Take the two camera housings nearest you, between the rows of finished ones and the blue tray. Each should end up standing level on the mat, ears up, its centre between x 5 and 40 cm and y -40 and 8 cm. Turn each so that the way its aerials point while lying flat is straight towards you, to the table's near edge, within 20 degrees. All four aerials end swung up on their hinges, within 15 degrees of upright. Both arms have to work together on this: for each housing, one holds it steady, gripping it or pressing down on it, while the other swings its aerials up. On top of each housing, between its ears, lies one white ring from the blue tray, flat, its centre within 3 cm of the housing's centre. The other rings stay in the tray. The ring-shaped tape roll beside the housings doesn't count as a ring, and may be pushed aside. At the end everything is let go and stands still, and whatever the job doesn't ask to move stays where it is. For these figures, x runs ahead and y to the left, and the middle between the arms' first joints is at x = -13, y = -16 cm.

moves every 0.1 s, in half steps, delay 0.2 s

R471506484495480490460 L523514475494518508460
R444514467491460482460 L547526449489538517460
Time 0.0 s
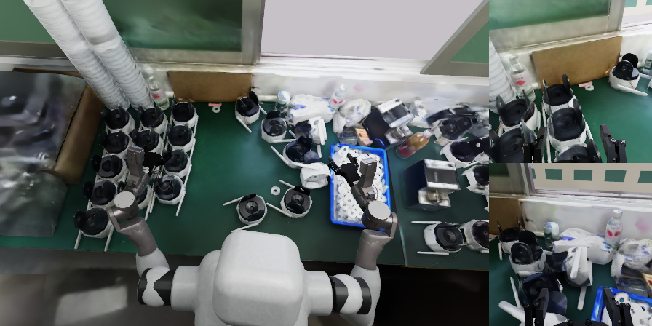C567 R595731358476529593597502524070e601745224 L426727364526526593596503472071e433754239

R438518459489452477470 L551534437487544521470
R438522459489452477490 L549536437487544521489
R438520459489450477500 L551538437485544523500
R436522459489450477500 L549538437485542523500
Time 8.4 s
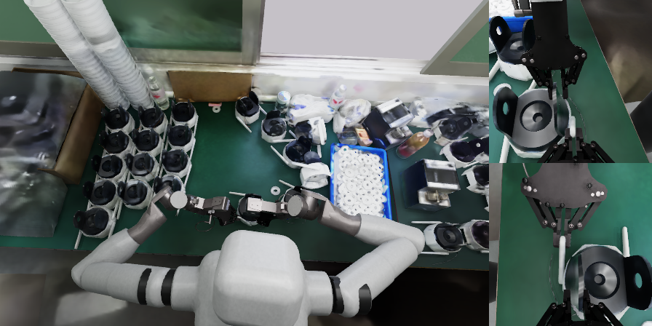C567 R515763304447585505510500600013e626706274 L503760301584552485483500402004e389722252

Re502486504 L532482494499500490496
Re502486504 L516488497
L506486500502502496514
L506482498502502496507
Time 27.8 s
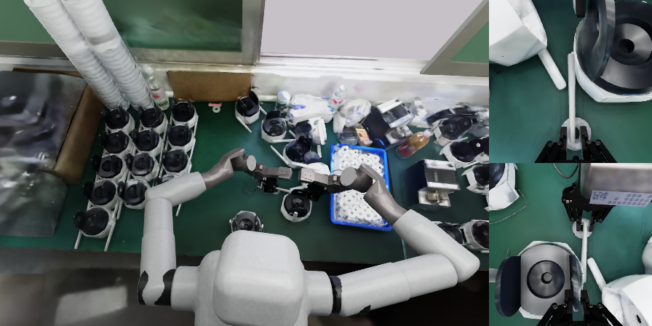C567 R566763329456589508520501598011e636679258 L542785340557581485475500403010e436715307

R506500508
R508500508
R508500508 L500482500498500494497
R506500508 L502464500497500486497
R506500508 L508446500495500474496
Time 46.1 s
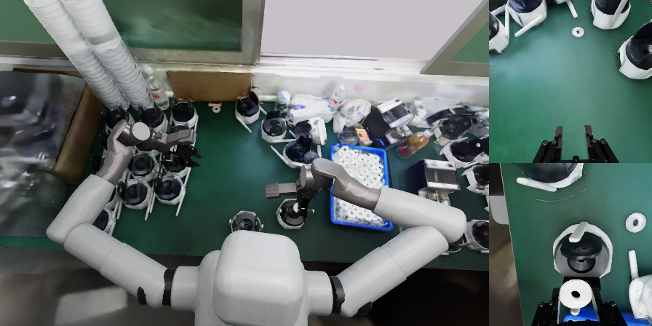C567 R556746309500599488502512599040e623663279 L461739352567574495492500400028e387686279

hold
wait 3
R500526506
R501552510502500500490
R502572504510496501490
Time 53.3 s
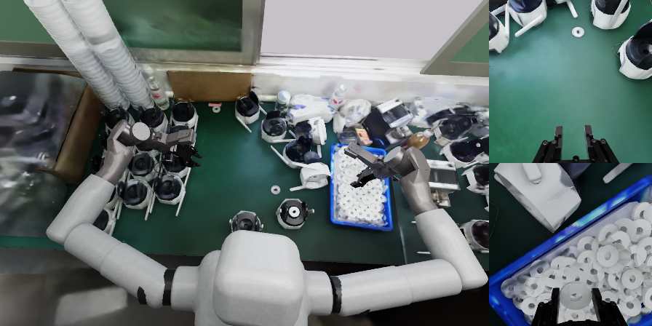C567 R615752340483598512563501578041e637678253 L461739352567574495492500400028e387686279

R376476461504476504490
R375488453500476494490
R371496447495476488490
R369500443493474486490
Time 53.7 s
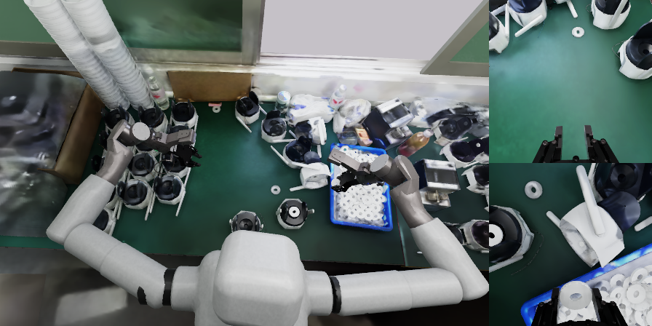C567 R591746333474595515551500586041e638679250 L461739352567574495492500400028e387686279

R369504441491474486490
R369504441491474486490e465480598
R371504441493474484490e444444609
R367506439493474486490
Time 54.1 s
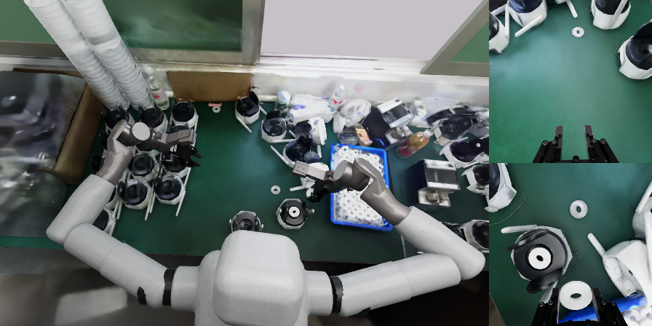C567 R565745322481598507538501593041e633672262 L461739352567574495492500400028e387686279

R375504443493472482490
R375502445493472480490e364408611
R375502445495474482490e349426600
R377502448497474484490
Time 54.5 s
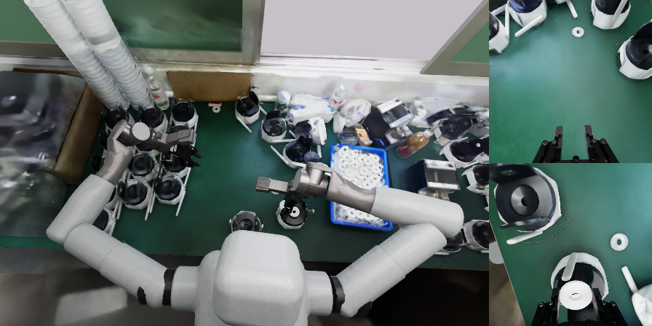C567 R539746310489599498522505597041e617660283 L461739352567574495492500400028e387686279

R373502447495474484490
R371504447493474484490
R420504470498484492490e385472514
R469502490500494498490e456480496
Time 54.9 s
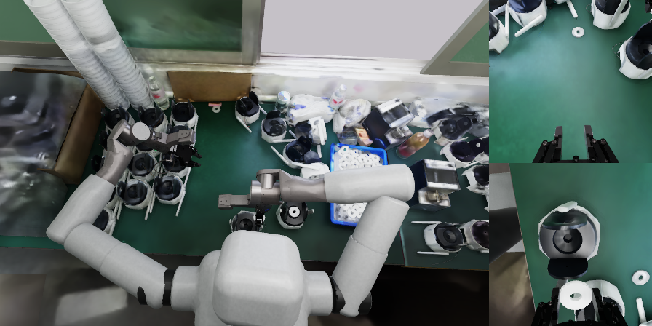C567 R514747299501600492507508599041e588649299 L461739352567574495492500400028e387686279

R502498504
hold
hold
hold
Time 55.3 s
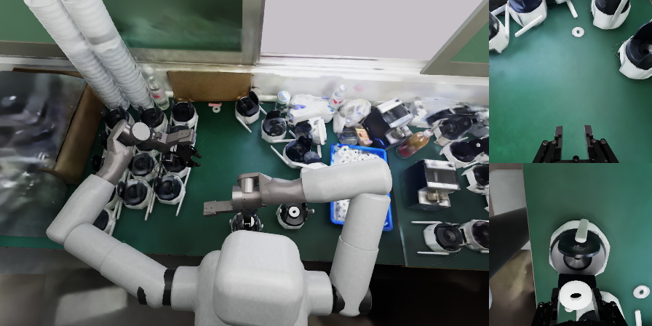C567 R507747296504600492502508600041e575646300 L461739352567574495492500400028e387686279

R500526502
R498552502502500502490
R498574502508500508490e480504505
R500580496511502513490e486506505
R508566498510502507490
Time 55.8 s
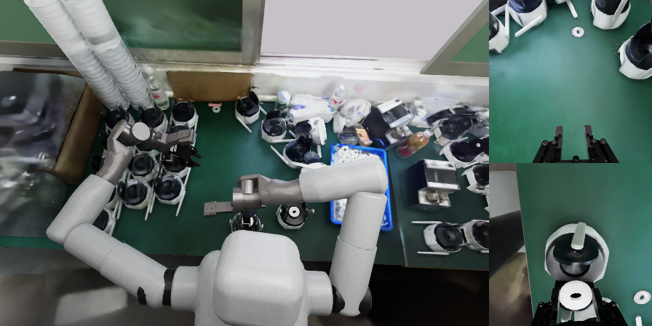C567 R506753297501600494502506600041e574648302 L461739352567574495492500400028e387686279

R506554494506500504490
R502540494
R502532494e501534516
R500518498e505526512
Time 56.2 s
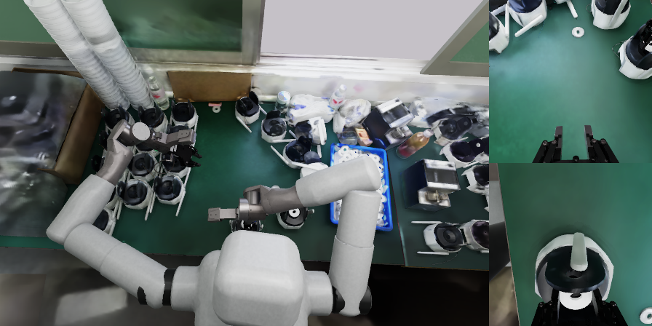C567 R506765297496600500503500600041e572650303 L461739352567574495492500400028e387686279

R498508498
R496500502
R496498504
R498498502
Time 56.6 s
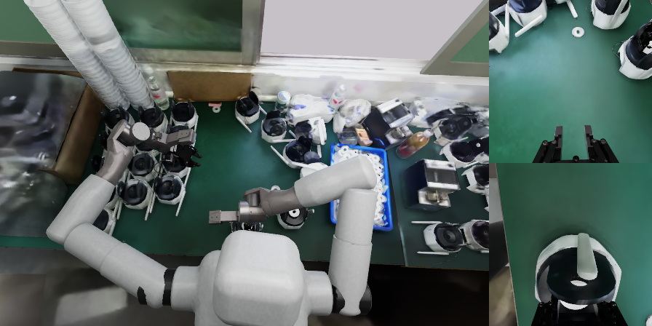C567 R507769296496600500502500600041e572654305 L461739352567574495492500400028e387686279

R498500502
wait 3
R500498500500500500516
R500498500500500500516
R500478500500500500512
R502460500
R502426500
